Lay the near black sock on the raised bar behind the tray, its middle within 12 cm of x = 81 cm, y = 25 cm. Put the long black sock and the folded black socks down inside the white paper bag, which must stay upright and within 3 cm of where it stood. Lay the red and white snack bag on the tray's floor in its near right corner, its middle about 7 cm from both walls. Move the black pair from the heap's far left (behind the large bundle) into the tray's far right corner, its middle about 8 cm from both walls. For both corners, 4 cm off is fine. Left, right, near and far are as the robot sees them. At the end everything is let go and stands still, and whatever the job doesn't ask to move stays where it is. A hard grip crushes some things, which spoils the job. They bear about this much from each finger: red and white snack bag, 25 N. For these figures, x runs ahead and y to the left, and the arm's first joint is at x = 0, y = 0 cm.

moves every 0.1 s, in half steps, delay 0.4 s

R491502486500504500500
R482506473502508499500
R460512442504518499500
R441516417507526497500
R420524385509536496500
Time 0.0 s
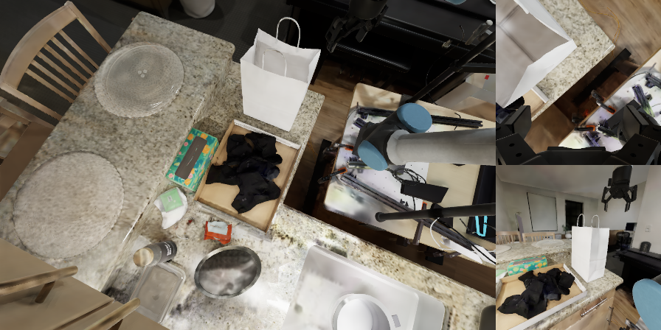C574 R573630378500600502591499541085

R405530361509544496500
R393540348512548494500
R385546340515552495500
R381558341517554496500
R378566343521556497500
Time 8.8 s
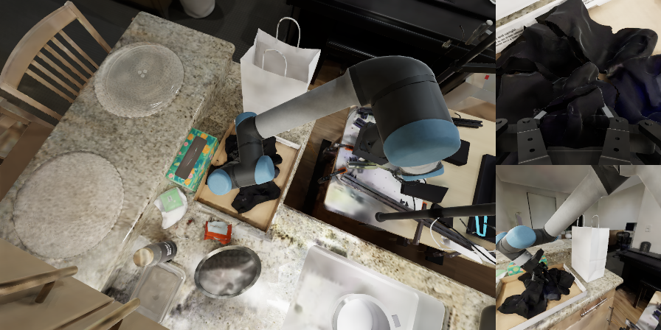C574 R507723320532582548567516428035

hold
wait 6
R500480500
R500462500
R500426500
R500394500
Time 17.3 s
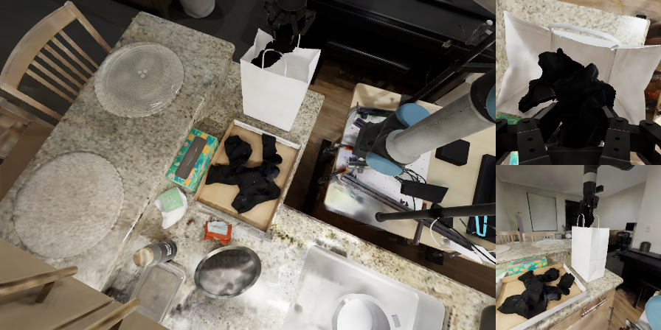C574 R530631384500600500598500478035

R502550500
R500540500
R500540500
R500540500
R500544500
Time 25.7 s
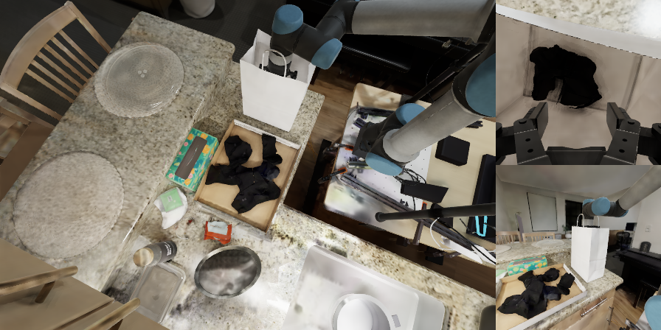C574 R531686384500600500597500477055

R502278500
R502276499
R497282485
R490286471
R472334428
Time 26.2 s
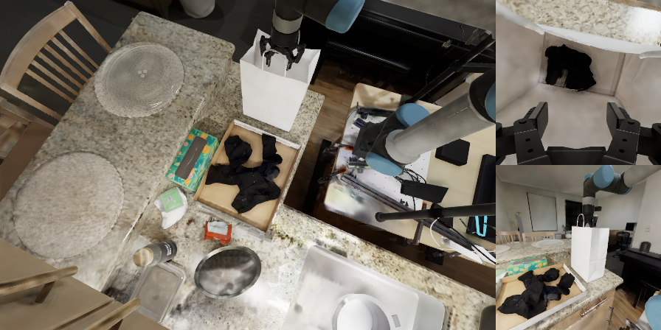C574 R530655384500600500597500477055

R452380386
R436432350
R424468324
R418494311
R415510306500502498500
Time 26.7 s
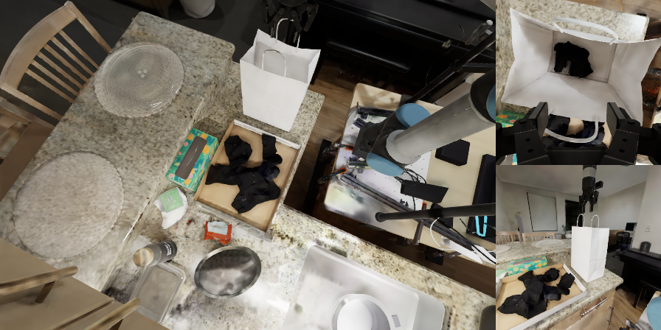C574 R529624381500600500597500477055

R413532308502512499500
R412548311504520499500
R411576326511536498500
R408598337515548499500
R411628360519566498487
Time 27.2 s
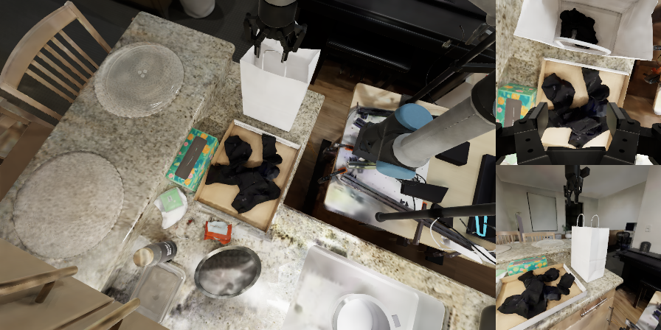C574 R518618355500600500597500477055

R414650382523578497487
R421670408528592496487
R426686428530600497490
R431694443531606497500
R435700452533608497500
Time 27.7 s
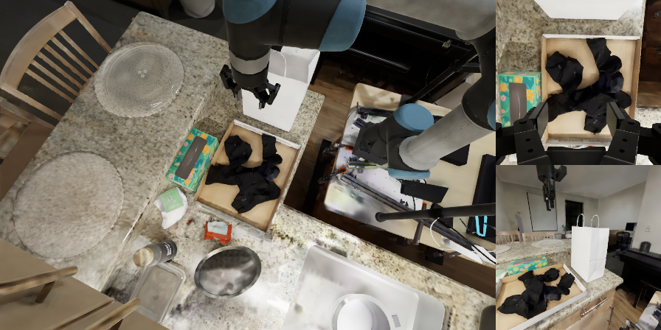C574 R505630330502600506591501459055

R438704459534610495500
R439704461534610495500
R446704467531604497500
R451702472531598497500
R469690485525578498500
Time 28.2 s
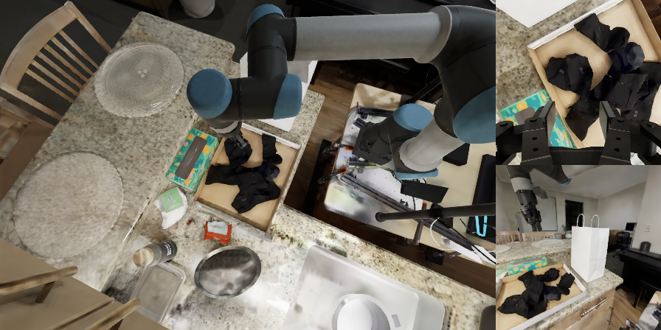C574 R494656319510598518559509420042

R482676496519562498500
R497644505513540499500
R506614510508524500500
R506578510504514499500
R506550510502508499500
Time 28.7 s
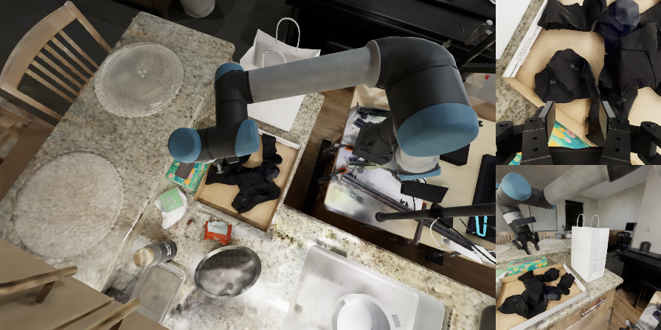C574 R486686314523594525512523403042

R503530507
R501518506
R501512504
R501510504
R501508504
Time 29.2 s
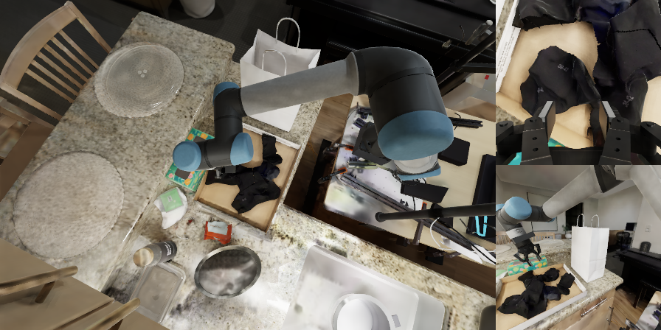C574 R487701315526593526499527404042

R500506502
hold
hold
hold
hold
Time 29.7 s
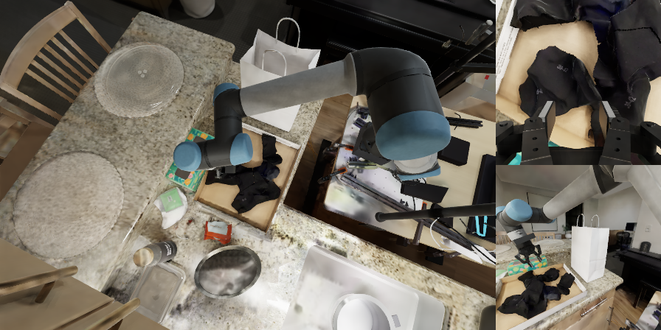C574 R487703315527593526498527404042

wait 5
R512508503500488500500
R523518505500478500500
R545536508499458498500
R563550512499442498500
R568560516499438498500
R570566518499438498500
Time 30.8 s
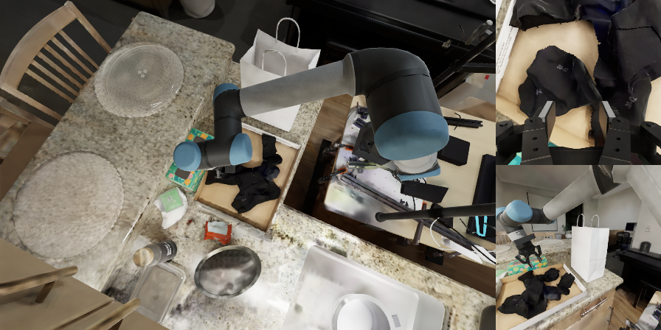C574 R487704316527593526499527404042

R559568520499452498500
R546568521498466500500
R536568523500480500500
R525568524500488500500
R519562525
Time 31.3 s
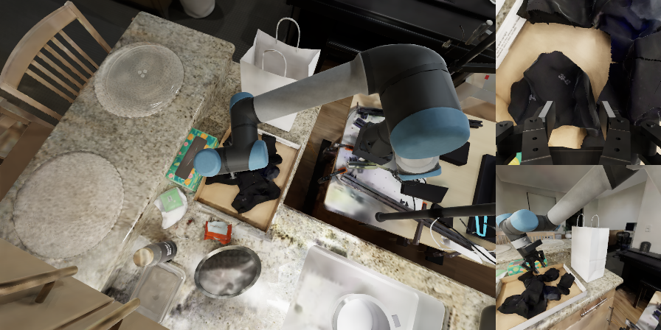C574 R495712318521593531525526407042

R515560524
R512544517500500500460
R509532512500500500460
R508520508500500500460
R505512505
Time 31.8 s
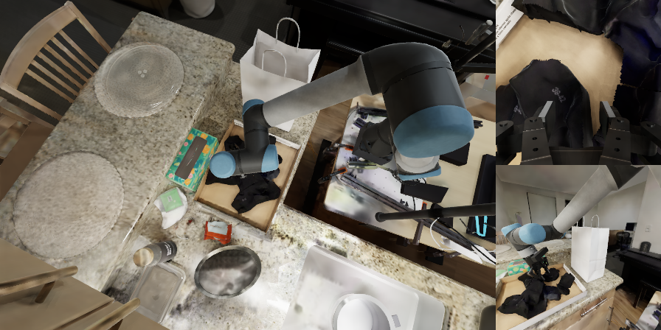C574 R500721321517593533536525410042

R505510503500500498473
R506508501500500498487
R506508501500500498489
R506508501500500498489
R506506501500500498489
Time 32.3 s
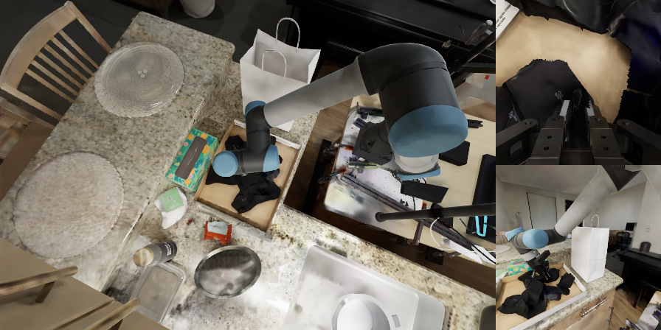C574 R500725322516593533536526410012

R506506501
R506506501
R506506501
R506506501
R506506501
R506506501
R506506501
R506506501
R506506501
R506506501
R506506501
R506506501
R506506501
R506506501
R506506501
R506506501
R506506501
R506488501
R506470501
R506432501
R504396501
R502368500
R500348500
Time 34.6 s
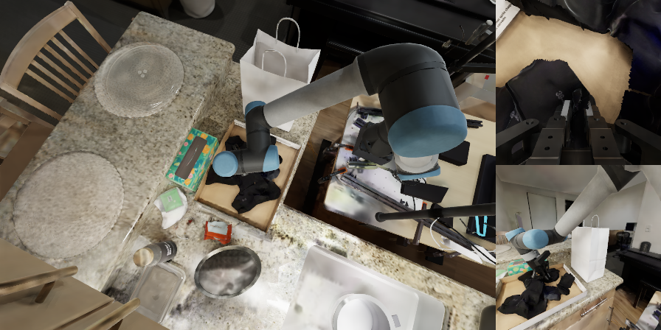C574 R500725322517593533536526410011

R500336502498494501490
R500330502496488501490
R503314507490472500490
R506302510486458499490
R507288514482440498490
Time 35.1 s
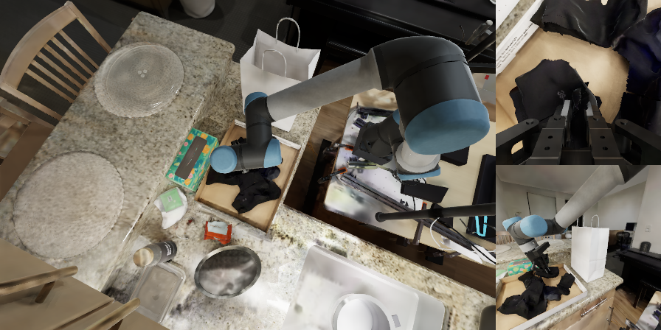C574 R501711322518592533536525410011

R510280517478428497490
R512274517476420497490
R514272520474416496490
R514270520474414498490
R516270520472412498490
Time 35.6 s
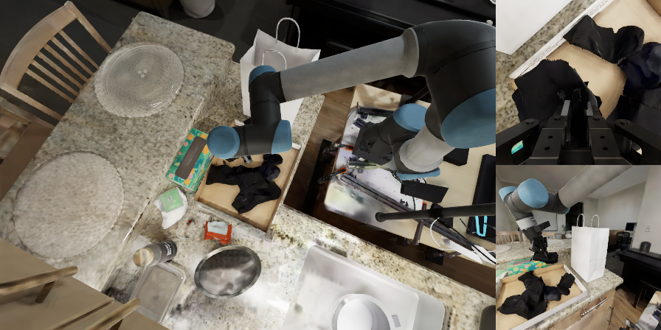C574 R502685323514594531551520416011

R516268518472412498490
R516268518472410498490
R521270525474412498490
R525272533474412498490
R538286558476418499490
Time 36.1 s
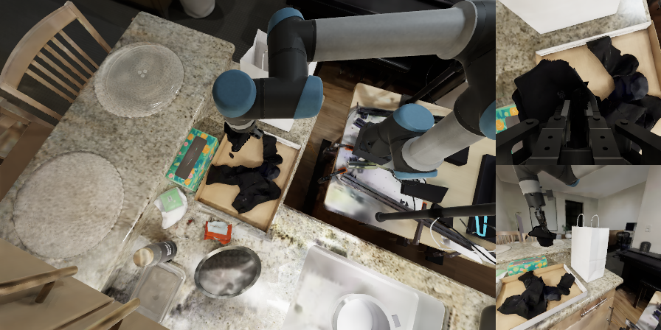C574 R503652326505598521582508444011

R551300583476422497490
R567338618480436497490
R579370646484448498490
R590412669490466500490
R597446685494478501490
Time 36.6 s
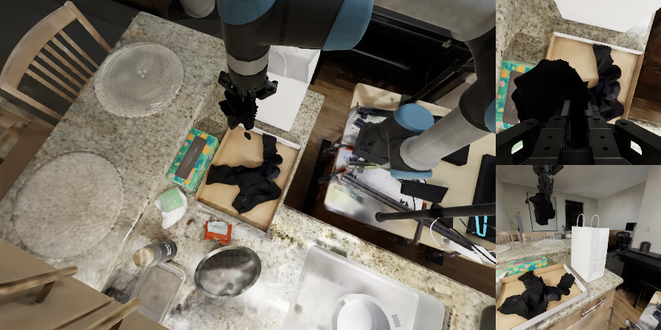C574 R506619331501600508599500485011

R600470691498488501490
R601486696500494502490
R595496684
R590500673
R574500640
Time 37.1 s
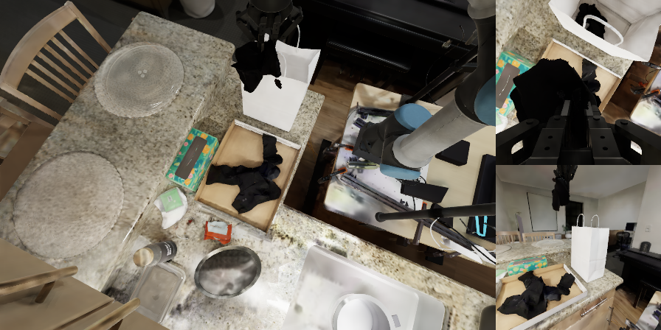C574 R516602353501600500599499510011

R559500610
R541500571
R525498543
R515498522
R508496510
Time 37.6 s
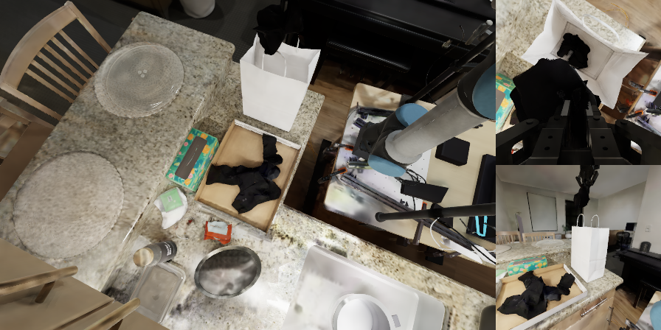C574 R529602379501600500599499512011

R505496503
R504496501
R504496499
R502498499
hold
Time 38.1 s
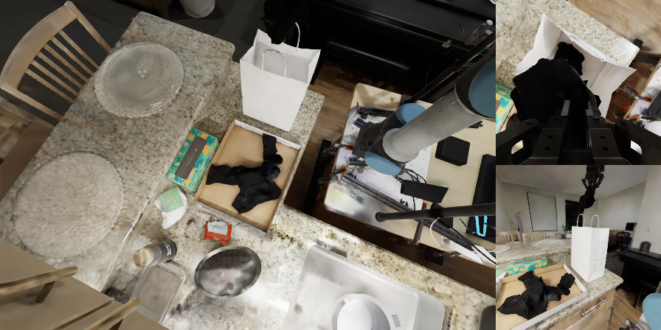C574 R533602387501600500599499512011

hold
hold
hold
hold
R498512501
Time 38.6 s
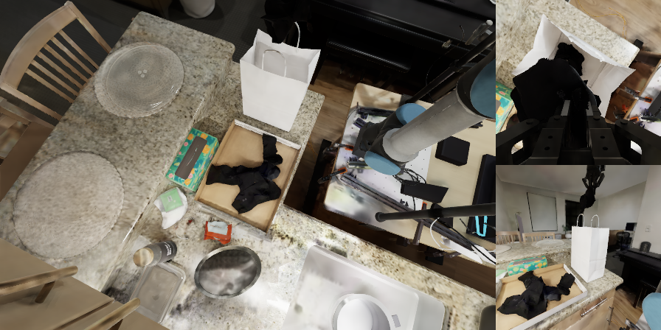C574 R534601387500600500599500512011

R498524501
R498534501
R498540501
R498544501
R498546501
R498548501
R498550501
R498550501
R498538501
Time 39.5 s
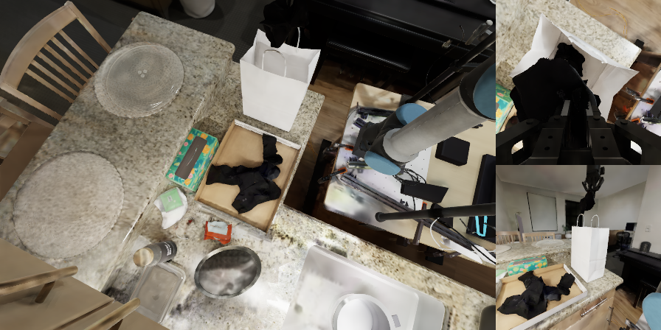C574 R533606387500600500599500512011

R498538501
R500538500
R500542500
R500546500
R500548500
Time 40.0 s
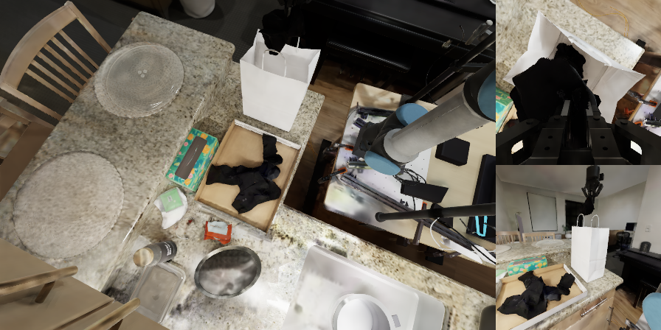C574 R533613387500600500599500512011

R500548500
R500550500
R500538500
R500538500
R500538500
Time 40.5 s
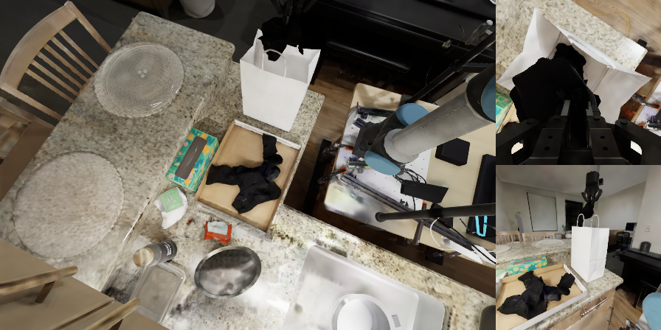C574 R533620387500600500599500512011

R500542500
R500546500
R500548500
R500550500
R500548498
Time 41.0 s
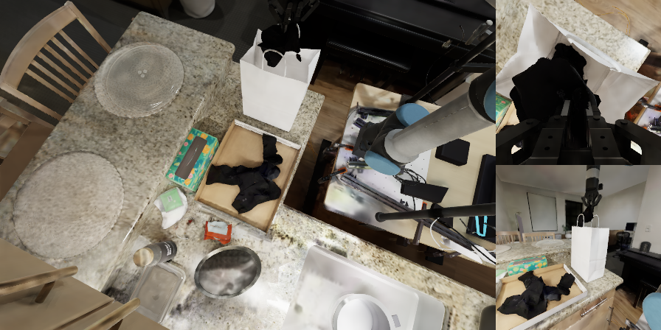C574 R533626387500600500599500512011

R500548498
R500548498
R500548500
R500548500
R500550500
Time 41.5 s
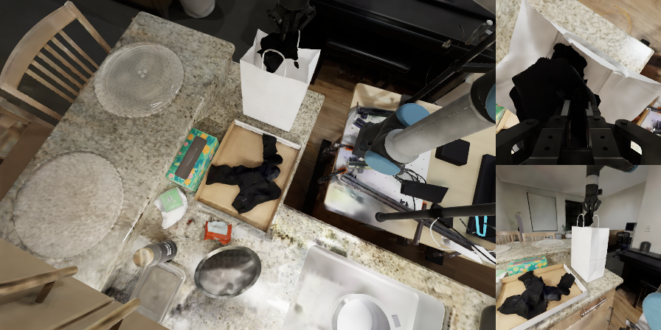C574 R533633387500600500599500512011

R500550500
R500550500
R500538500
R500538498
R500538498
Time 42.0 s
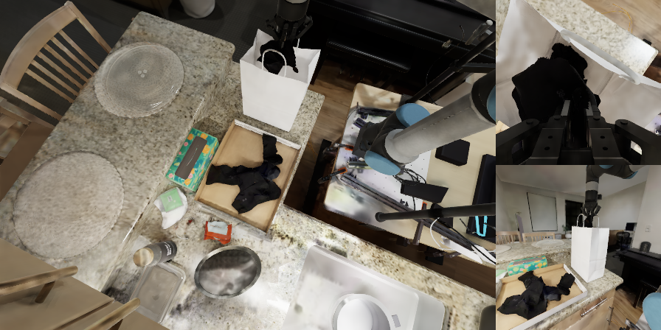C574 R533641387500600500599500512011

R500542498
R500546500
R500548500
R500550500
R500550500
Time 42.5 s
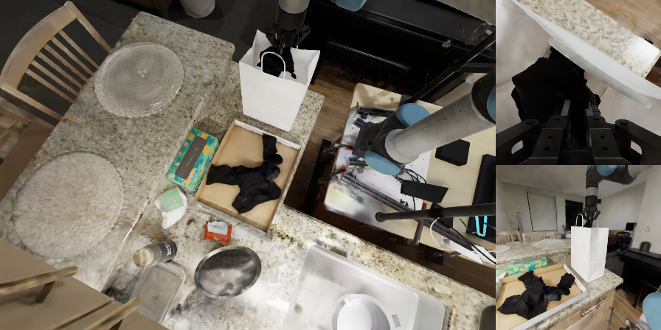C574 R533647387500600500599500512011

R500552500
R500552500
R500554500
R500554500
R500554500
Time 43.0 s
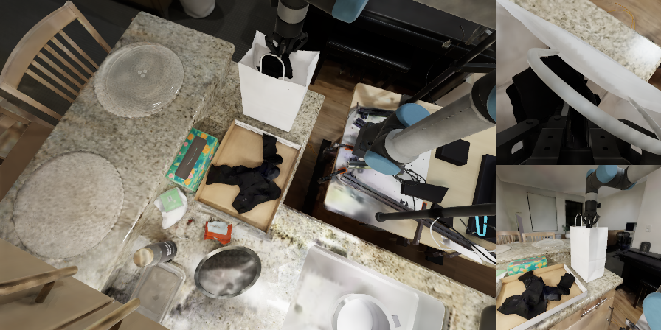C574 R533654387500600501599500512011

R498554500
R498554500
R498542500
R500542500
R500544500
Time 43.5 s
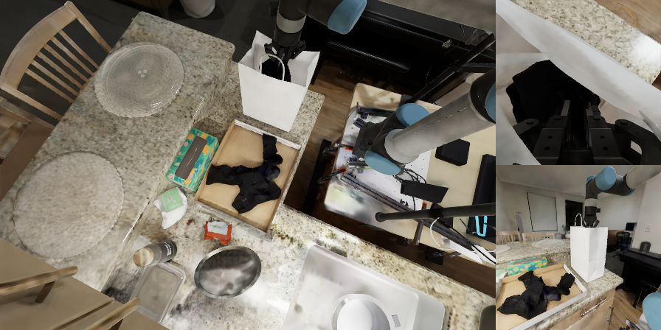C574 R533661387500600501599500512011

R500548500
R500552500
R500554500
R500554500
R500546500
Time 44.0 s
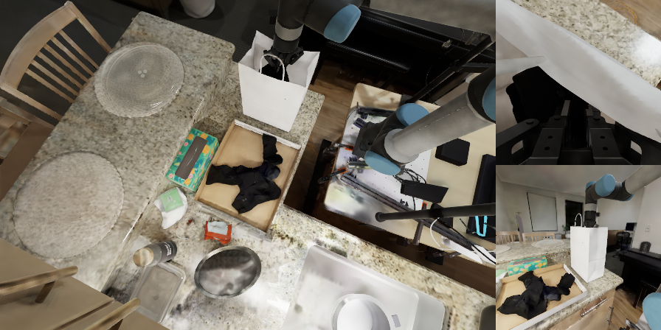C574 R533667387500600501599500512011

R500544500
R500542500
R500540500
R500538500
R500536500
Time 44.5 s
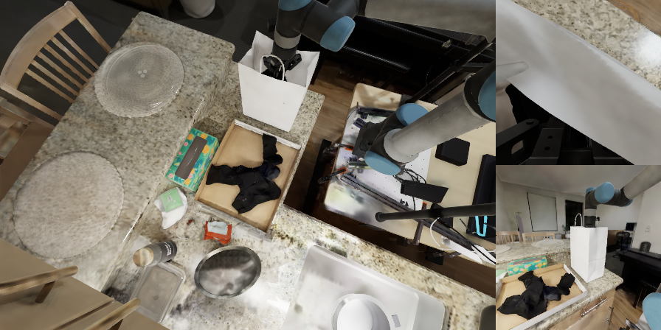C574 R533674387500600501599500512011

R500534500
R500532500
R500530500
R500526500
R500524500
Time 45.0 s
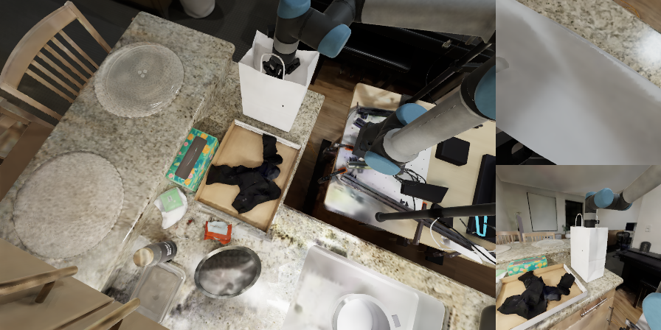C574 R533679387500600501599500512011

R500522500
R500520500
R500518500
R500518500
R500516500
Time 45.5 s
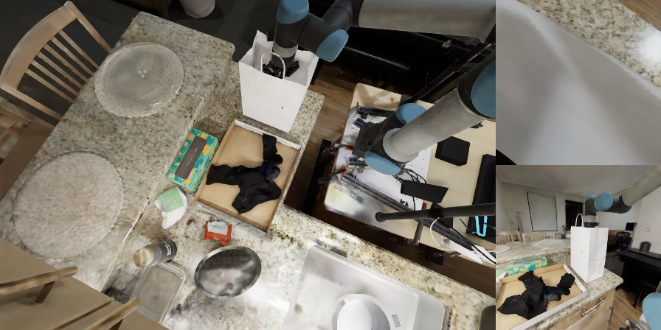C574 R533683387500600501599500512011

R500516500
R500514500
R500514500
R500514500
R500514500
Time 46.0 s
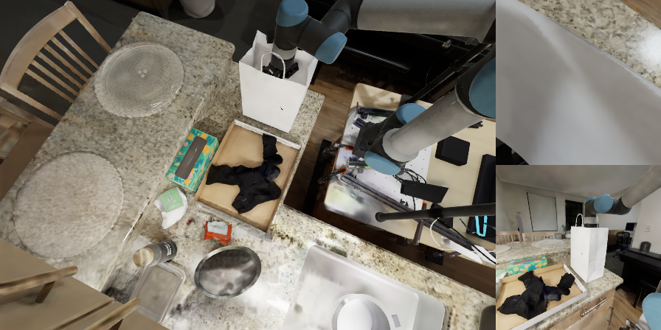C574 R533685387500600501599500512011

R500514500
R500512500
R500512500
R500512500
R500514500
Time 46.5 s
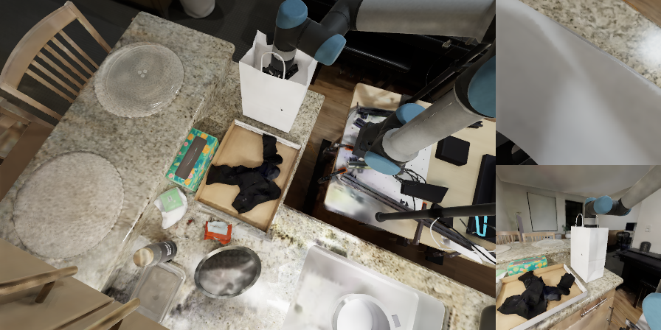C574 R533686387500600501599500512011

R500512500
R500510500498498500534
R500508500498498500534
R500506500498498500534
R500506500498500500534
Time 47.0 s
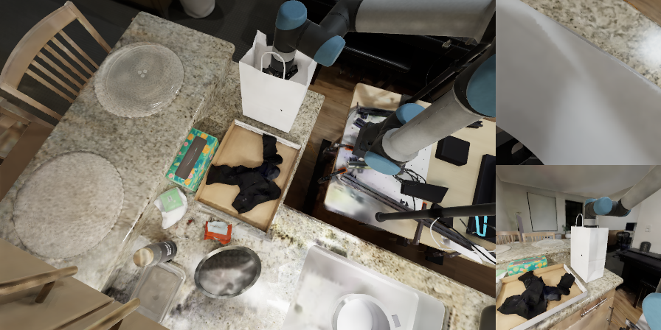C574 R533687387500600501599500512011

R500504500500500500522
R500502500500500500508
hold
hold
hold
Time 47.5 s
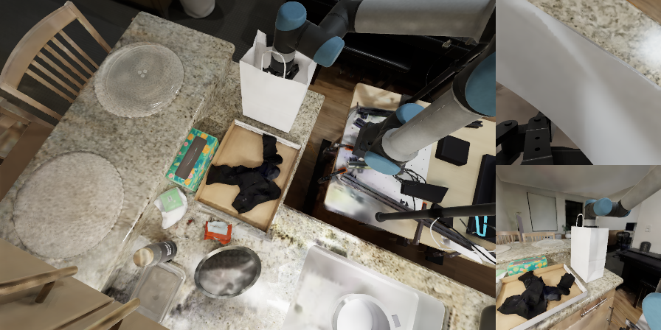C574 R533688387500600500599500513041

hold
hold
hold
hold
hold
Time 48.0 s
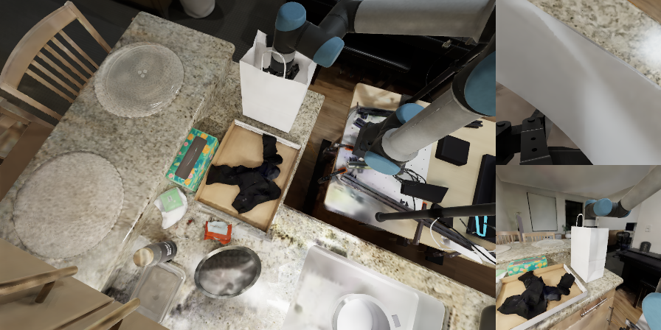C574 R533689387500600500599500513044

hold
hold
hold
hold
hold
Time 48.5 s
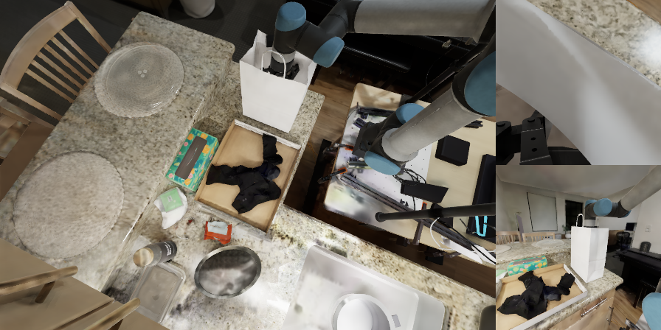C574 R533689387500600500599500513044

hold
hold
hold
hold
R500482500
